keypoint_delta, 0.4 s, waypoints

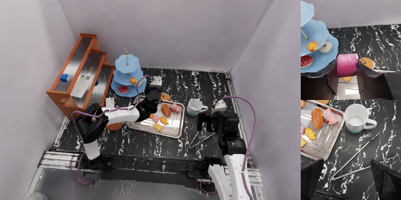R 308 766 392, -12 53 84, 99 0 15, 91. L 36 756 595, 8 12 99, 100 3 -9, 31. Camera 973, 2 83 56, 100 -2 0

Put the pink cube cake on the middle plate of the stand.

R500500500495500499504500501 L518548609338478494362480435
